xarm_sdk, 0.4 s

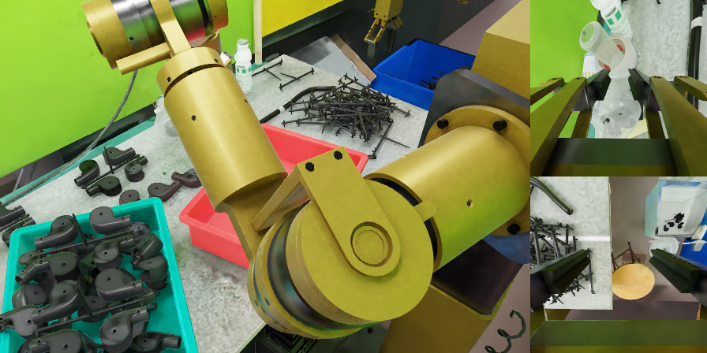R 424 -459 83, -2 1 -100, 2 -100 -1, 91. L 653 -28 85, 45 -47 -76, -89 -14 -43, 30. Camera -78 635 670, 48 -56 -67, -76 -65 1
right.set_servo_cartesian([423.8, -458.9, 82.8, -179.3, 0.9, 1.2])
right.set_gripper_position(850)
left.set_servo_cartesian([653.4, -28.3, 84.9, -150.4, -28.6, -96.1])
left.set_gripper_position(281)

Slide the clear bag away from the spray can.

right.set_servo_cartesian([424.1, -458.7, 82.8, -179.3, 1.0, 1.1])
left.set_servo_cartesian([675.7, -27.9, 74.8, -147.4, -22.7, -102.6])
left.set_gripper_position(289)
